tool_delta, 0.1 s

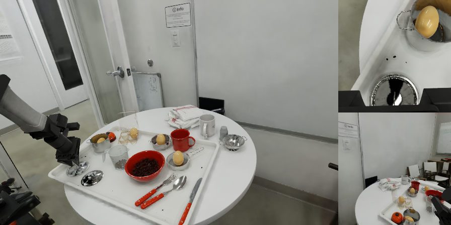R -486 517 652, -3 86 51, 100 1 4, 28. Camera 560, -5 43 90, 99 12 0

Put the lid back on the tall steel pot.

R509500510499502500499
